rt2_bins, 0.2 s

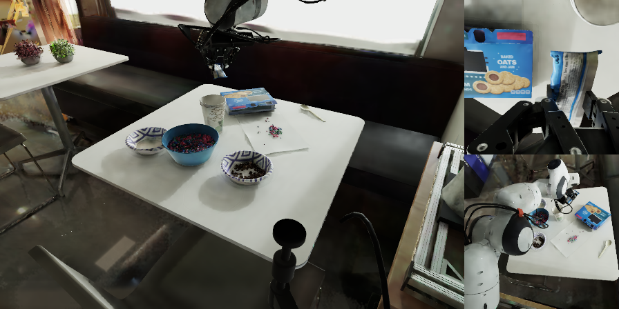R 797 -150 187, 25 -13 -96, 58 81 4, 35. Camera 147 624 525, 49 -65 -57, -80 -60 0

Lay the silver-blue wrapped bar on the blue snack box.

0 121 89 109 130 133 120 255
